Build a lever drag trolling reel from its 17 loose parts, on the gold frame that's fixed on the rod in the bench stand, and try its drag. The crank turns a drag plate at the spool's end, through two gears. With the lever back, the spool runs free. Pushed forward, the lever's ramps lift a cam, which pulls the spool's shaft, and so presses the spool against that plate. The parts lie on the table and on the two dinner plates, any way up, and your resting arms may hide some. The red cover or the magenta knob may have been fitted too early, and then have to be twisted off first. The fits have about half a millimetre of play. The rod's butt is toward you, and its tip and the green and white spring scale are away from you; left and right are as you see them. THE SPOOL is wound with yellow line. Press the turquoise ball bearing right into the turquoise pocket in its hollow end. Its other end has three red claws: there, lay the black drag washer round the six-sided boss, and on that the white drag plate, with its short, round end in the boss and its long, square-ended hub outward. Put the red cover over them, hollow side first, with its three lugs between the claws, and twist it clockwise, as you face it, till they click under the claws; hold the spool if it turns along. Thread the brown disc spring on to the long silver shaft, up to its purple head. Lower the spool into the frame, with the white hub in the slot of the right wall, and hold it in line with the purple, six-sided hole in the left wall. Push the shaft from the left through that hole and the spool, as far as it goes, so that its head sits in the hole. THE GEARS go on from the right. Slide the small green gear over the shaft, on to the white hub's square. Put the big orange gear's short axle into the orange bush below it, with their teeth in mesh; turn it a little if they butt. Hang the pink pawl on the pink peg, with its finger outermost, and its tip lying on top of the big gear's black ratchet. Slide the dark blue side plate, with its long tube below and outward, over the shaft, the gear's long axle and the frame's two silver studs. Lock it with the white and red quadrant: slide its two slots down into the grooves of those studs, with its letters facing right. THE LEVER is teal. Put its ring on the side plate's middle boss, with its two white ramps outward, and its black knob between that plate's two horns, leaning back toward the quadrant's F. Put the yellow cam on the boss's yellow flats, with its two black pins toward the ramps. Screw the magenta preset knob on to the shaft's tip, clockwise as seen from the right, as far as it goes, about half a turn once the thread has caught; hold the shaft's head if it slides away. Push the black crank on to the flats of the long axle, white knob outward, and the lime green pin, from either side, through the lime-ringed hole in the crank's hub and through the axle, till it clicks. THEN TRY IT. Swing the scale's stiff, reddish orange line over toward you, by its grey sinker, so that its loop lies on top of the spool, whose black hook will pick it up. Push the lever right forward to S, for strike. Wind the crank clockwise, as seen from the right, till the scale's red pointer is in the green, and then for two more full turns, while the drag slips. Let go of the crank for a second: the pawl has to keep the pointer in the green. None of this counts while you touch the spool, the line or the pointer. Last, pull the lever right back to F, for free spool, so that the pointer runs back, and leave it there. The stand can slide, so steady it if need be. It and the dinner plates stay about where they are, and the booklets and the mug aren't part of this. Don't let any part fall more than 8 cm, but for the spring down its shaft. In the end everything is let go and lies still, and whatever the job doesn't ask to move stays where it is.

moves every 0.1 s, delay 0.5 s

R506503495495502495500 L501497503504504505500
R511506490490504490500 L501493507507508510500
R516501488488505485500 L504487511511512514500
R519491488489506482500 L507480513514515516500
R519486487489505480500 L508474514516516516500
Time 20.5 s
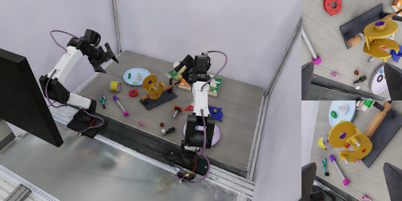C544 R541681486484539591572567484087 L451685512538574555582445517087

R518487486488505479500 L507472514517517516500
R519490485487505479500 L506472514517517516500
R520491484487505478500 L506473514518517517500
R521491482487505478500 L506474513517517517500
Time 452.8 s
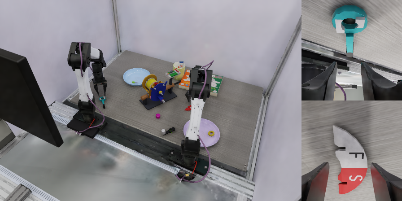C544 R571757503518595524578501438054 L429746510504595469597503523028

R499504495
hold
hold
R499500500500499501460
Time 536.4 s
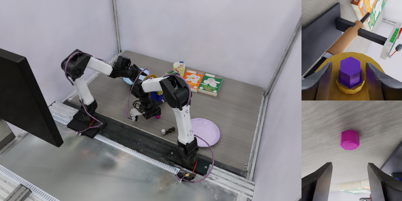C544 R512749473520597513445500584045 L499721530570553547547415525027

R501510506503511503500
R502511506502511502500
R502510505502509502500
R502509506502509502500
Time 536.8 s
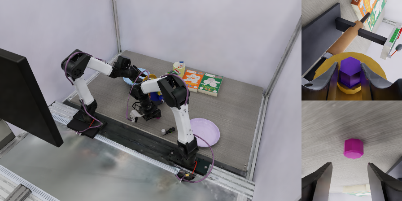C544 R512754472523597510450503586045 L499721530570553547547415525024

R501507507503509503500
R502509507502510503500
R502509507502509502500
R501506507502508503500
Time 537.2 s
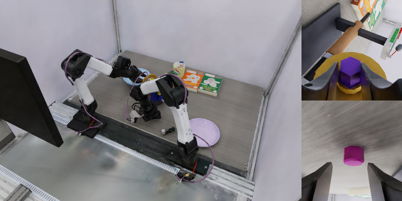C544 R513757472524597508455504589045 L499721530570553547547415525024

R499503506503506503500
R499501506503505503500
R499501506503505503500
R499501505502505503500
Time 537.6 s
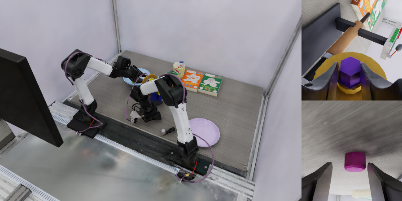C544 R514759472525597507458504591045 L499721530570553547547415525024

R499501505502504503500
R499500503501503502500
R498501501
R498501500
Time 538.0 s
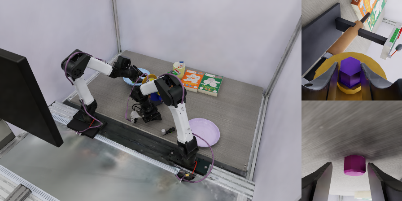C544 R514759472525597507460503592045 L499721530570553547547415525024

R498501499
R499501498
R500501498
R500500499499499500460
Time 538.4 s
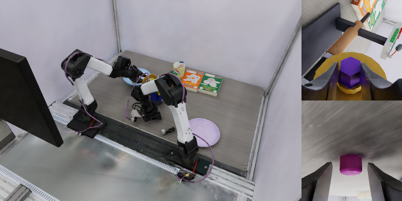C544 R514759474524597509463500593045 L499721530570553547547415525024

R500500499500499500460
R500500499500499500468
R501500499500499500476
R501500499500499499476
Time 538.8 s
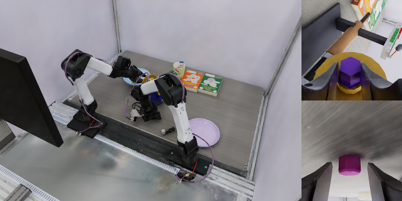C544 R513759474523597508464500593045 L499721530570553547547415525024

R501500499500500499476
hold
R502500500
hold
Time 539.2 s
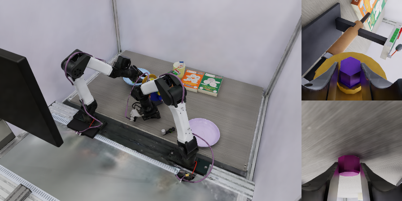C544 R513759474523597508464500593026 L499721530570553547547415525024

hold
R497487499501500502490 L500500499
R493473498501501504490 L500500498
R495462499506504510490 L501500497499501500490
R496452500511507517490 L501500496
R501452499514509522490 L502500496
R507462495514510523490 L502500496499502499490
R509475496513511523490 L502501495
R506482498513511523490 L502501494
R501482501514511524490 L503501493499503499490
R499479505515511526490 L503501492499503499490
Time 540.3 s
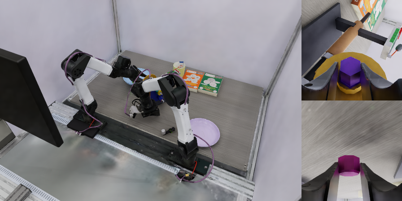C544 R512749474513598515467490594026 L499721530570553547547415525024

R498477507516510527490 L503501492498504499490
R498477508517510527490 L504501491498504499490
R497478508517510527490 L504501491498504499490
R495478509517509527490 L504501491498504499490
